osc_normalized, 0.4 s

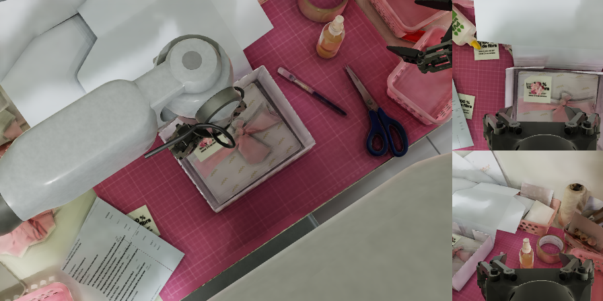R 289 -448 201, 72 32 -61, 41 -91 0, 89. L 326 -110 113, 0 0 -100, 10 -99 0, 89. Camera 120 -8 1068, 17 -11 -98, -55 -84 0

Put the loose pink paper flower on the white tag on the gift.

[0.000, 0.000, 0.000, 0.000, 0.000, 0.000, -1.00, -0.001, -0.005, -0.004, 0.000, 0.000, 0.000, -1.00]
